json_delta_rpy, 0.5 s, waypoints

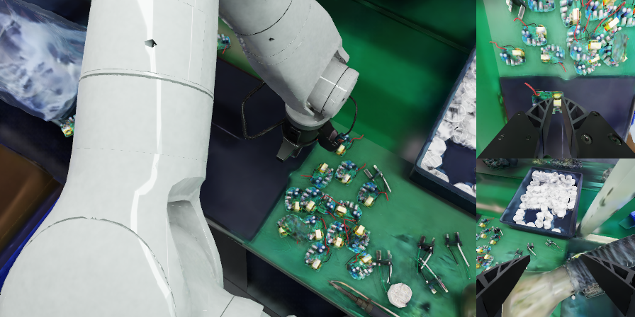R 357 -316 229, 53 14 -83, 25 -97 -1, 89. L 369 216 79, 1 0 -100, -100 1 -1, 19. Camera 39 141 805, 31 20 -93, 55 -83 0

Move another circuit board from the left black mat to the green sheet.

{"left": {"position": {"x": -10.0, "y": -97.1, "z": -28.3}, "rotation": {"roll": 0.0, "pitch": 0.5, "yaw": 0.6}, "grip": 0.00}}
